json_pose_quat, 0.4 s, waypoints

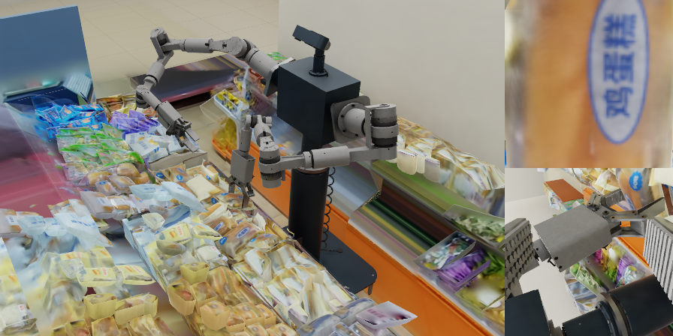R 374 -189 254, -21 90 -39, -4 -40 -91, 62. L 305 -2 68, 20 8 -98, -4 100 7, 81. Camera 1116 1302 1274, -46 -68 -56, -83 56 0
{"right": {"position": [0.374, -0.189, 0.254], "rotation": [0.544, -0.832, -0.042, 0.101], "gripper": 0.062}, "left": {"position": [0.305, -0.002, 0.068], "rotation": [0.101, -0.015, 0.994, 0.039], "gripper": 0.081}}

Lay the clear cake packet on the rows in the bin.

{"right": {"position": [0.374, -0.188, 0.254], "rotation": [0.545, -0.831, -0.043, 0.103], "gripper": 0.063}, "left": {"position": [0.305, -0.002, 0.064], "rotation": [0.102, -0.019, 0.994, 0.037], "gripper": 0.075}}
